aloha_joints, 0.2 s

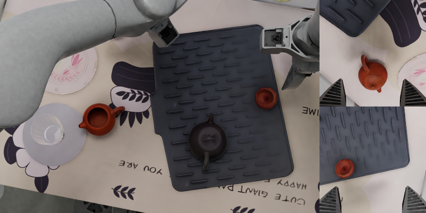R joints 30 -45 -119 -91 19 -33 58, 451 -243 127, 14 -2 -99, 98 14 14, 119. L joints -31 3 140 -63 -24 20 -59, 496 152 98, 21 32 -92, -83 56 1, 109. Base. Camera 91 -9 1035, 22 4 -98, 17 -98 0
[-0.538, 0.046, 2.440, -1.108, -0.422, 0.346, -1.029, 0.91, 0.521, -0.783, -2.070, -1.590, 0.333, -0.584, 1.008, 0.99, 0.000, 0.000, 0.000]

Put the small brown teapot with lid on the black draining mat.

[-0.535, 0.050, 2.442, -1.100, -0.422, 0.348, -1.027, 0.90, 0.521, -0.783, -2.070, -1.590, 0.333, -0.584, 1.008, 0.99, 0.000, 0.000, 0.001]
